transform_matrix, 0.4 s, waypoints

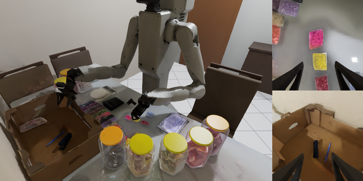R 766 -152 238, 73 47 -50, 54 -84 0, 58. L 404 123 54, 5 -39 -92, -98 -18 2, 69. Camera 1000 658 828, -62 -55 -57, -67 75 0
right matrix: 0.424 0.540 0.727 0.766 0.268 -0.842 0.469 -0.152 0.865 -0.004 -0.502 0.238; gripper: 0.058
left matrix: 0.171 -0.984 0.053 0.404 -0.901 -0.178 -0.394 0.123 0.398 0.020 -0.917 0.054; gripper: 0.069

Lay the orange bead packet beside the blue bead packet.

right matrix: 0.424 0.540 0.727 0.766 0.268 -0.842 0.468 -0.152 0.865 -0.003 -0.502 0.238; gripper: 0.059
left matrix: 0.019 -1.000 -0.002 0.539 -0.908 -0.016 -0.419 0.079 0.419 0.010 -0.908 0.049; gripper: 0.075
